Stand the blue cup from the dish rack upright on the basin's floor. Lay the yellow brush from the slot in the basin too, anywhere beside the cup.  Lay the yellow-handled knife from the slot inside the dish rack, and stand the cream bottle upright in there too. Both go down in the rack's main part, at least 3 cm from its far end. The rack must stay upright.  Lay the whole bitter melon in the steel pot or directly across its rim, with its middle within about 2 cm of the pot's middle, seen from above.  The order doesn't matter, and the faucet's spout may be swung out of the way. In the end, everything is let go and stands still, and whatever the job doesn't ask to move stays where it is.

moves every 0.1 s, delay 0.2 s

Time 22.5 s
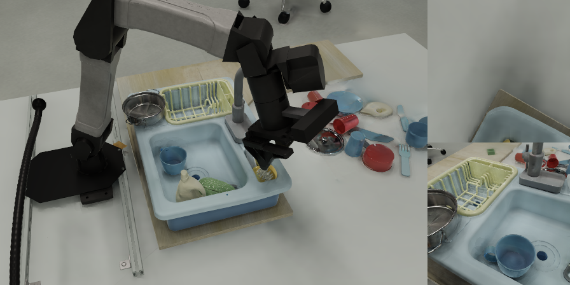C543 R526648388530594484434508426051

R498504499
hold
R501497501
R501497501
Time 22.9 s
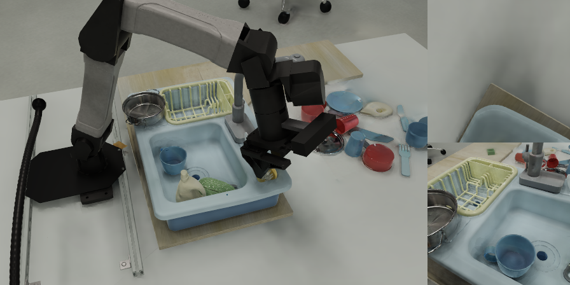C543 R524653387525596485434505425051

R501497501
R501497501
R501498501
R501498501
R501498501
R500498501
R500498501
R500498501
R500498500
hold
R500498500
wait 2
R500498500500500500492
R500498500500500500492
R500499500500500500483
R500499500500500500483
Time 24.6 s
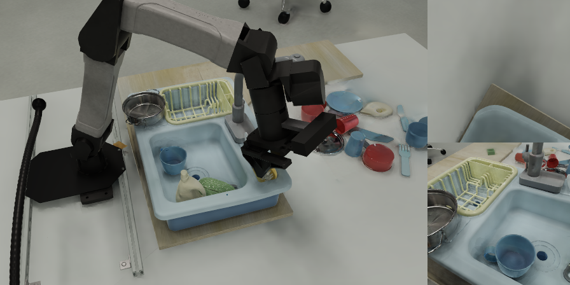C543 R524652387525596485434506425043

R500499500500500500492
R500499500500500500485
R500499500500500500492
R500499500500500500485
